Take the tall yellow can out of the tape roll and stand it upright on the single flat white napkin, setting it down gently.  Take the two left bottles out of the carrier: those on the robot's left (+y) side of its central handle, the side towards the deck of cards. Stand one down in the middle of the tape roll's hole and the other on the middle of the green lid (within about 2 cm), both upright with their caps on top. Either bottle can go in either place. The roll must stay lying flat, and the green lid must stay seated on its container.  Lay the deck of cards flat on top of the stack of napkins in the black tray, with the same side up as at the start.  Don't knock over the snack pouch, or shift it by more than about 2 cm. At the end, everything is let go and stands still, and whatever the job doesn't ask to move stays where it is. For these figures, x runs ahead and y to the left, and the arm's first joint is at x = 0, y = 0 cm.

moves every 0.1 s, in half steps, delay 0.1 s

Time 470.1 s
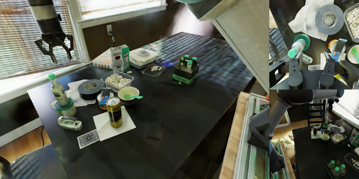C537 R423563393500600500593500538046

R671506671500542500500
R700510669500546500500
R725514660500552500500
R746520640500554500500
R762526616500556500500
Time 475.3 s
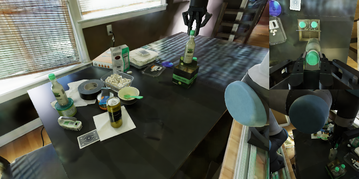C537 R569553428500600500569499427024

R501494503
R501494503
R499494502
R499496502
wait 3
R493496506500496500490
R473492519500490500490
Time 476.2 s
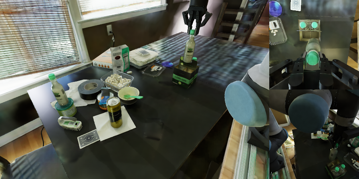C537 R569552429500600500569500427024

R441486541500478500490
R404484559498466499490
R369486571498456499490
R333492574498448499490
R299502569498442499490
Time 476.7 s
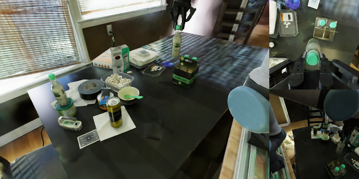C537 R550548440500600501583500445024

R267514557498436499490
R243528536498434499490
R230542510498432499490
R225556478498432499490
R230568449498434499490
